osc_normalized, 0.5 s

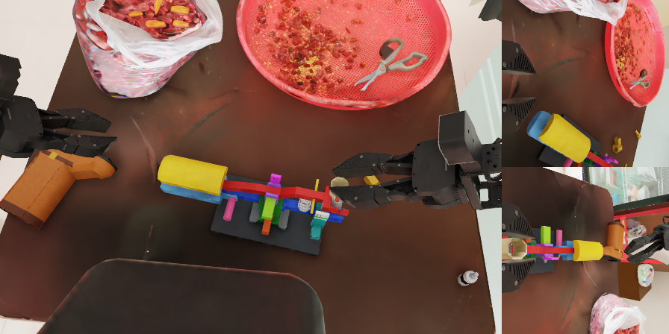R 362 -164 215, 12 80 -59, 99 -14 0, 28. L 438 249 178, 37 -65 -67, -87 -50 0, 30. Camera 73 -45 819, 45 4 -89, 9 -100 0

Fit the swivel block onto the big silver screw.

[-0.005, -0.011, -0.074, 0.001, 0.005, -0.003, 0.71, 0.000, 0.000, 0.000, 0.000, 0.000, 0.000, 0.43]
